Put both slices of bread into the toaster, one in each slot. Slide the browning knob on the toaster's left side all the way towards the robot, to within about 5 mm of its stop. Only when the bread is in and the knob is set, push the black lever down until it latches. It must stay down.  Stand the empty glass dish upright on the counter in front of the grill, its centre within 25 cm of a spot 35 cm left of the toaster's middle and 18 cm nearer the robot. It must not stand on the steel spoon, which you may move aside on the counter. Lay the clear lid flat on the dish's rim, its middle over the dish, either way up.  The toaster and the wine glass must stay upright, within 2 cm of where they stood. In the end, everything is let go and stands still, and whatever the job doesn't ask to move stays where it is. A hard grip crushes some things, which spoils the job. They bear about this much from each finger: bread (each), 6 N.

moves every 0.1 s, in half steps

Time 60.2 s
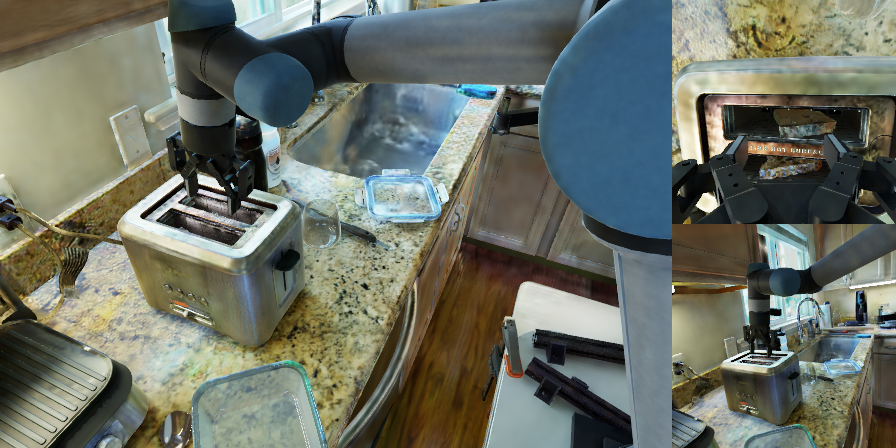C540 R455607392487598512590517460068

R485434422538506483490
R484436416538508481481
R484436416538508481490
R484434416538508481482
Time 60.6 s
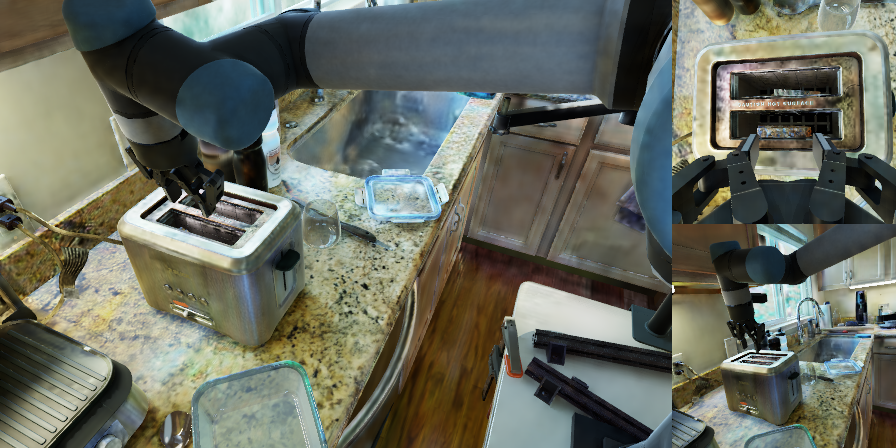C540 R452597377500594535590515460049

R481432418540506480490
R481432418540506480482
R481436418538508481490
R487458447523506490491
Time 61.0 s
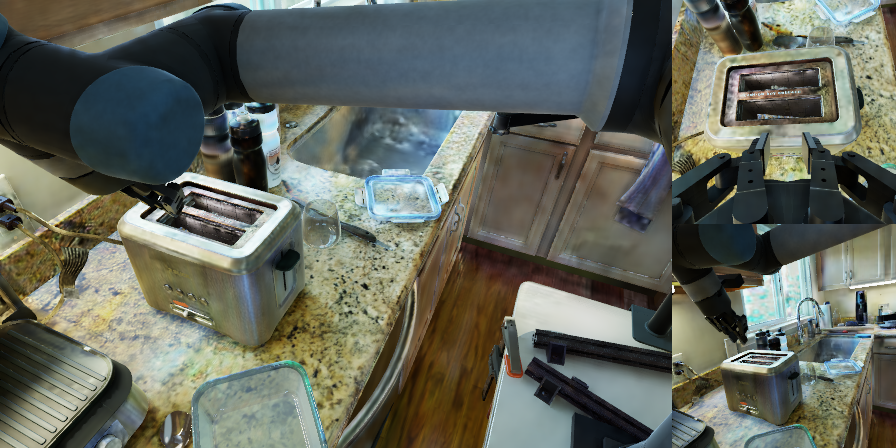C540 R449586362513582556590513459030

R494480479510502497500
R500496502
R500496502
R500494500
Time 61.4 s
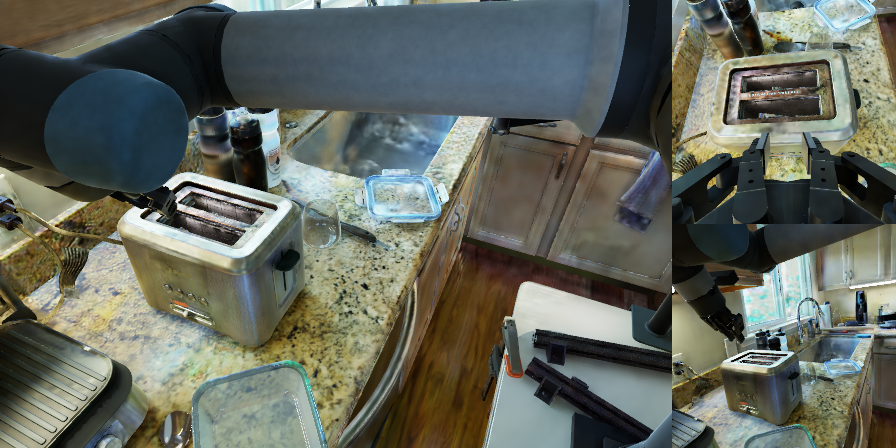C540 R448585361514580558590514460030

R500494500
R500496500
R500496500
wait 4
R490532503498500498500
R467620509497500492500
R447728511493500485500
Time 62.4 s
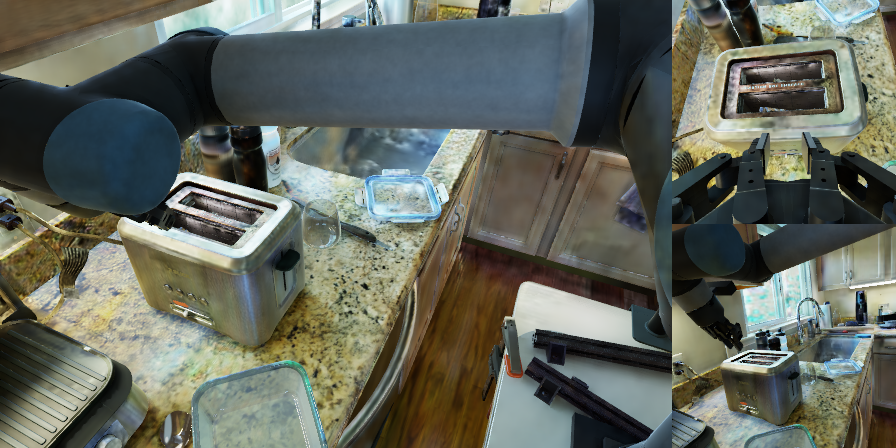C540 R445597362516580557591511459030

R451800508492500481500
R474706502493500487500
R490682495495500488500
R499634494497500492500
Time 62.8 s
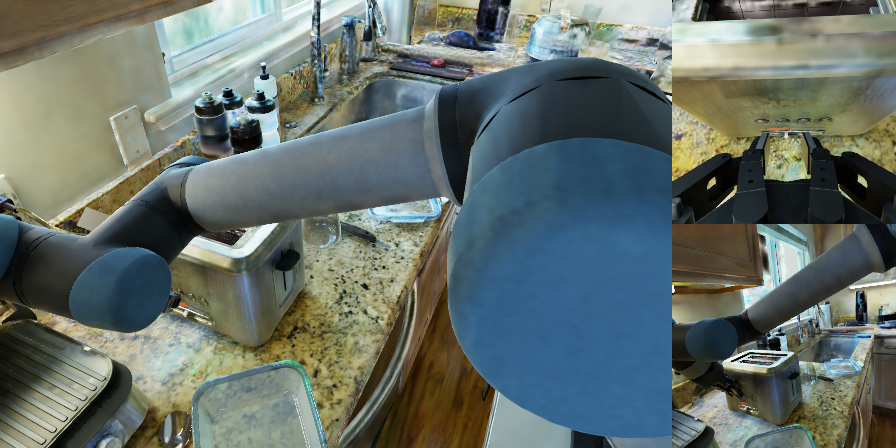C540 R439635362522581554591502459030

R501610494497500492500
R504534496
R502510496
R502512498
